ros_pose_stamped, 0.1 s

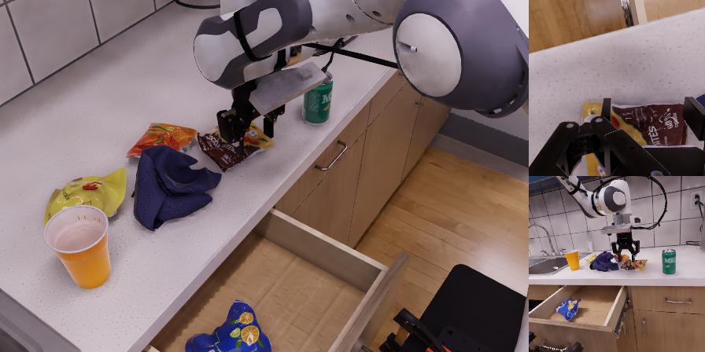R 587 -189 249, -2 0 -100, 18 98 0, 68. Camera 93 427 949, 43 -56 -71, -79 -61 0
pose: {position: {x: 0.5872, y: -0.1886, z: 0.2488}, orientation: {x: -0.092, y: -0.996, z: -0.001, w: 0.013}}
gripper: {position: 0.0685}

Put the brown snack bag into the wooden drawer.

pose: {position: {x: 0.5788, y: -0.1874, z: 0.2149}, orientation: {x: -0.090, y: -0.996, z: 0.002, w: 0.000}}
gripper: {position: 0.0682}
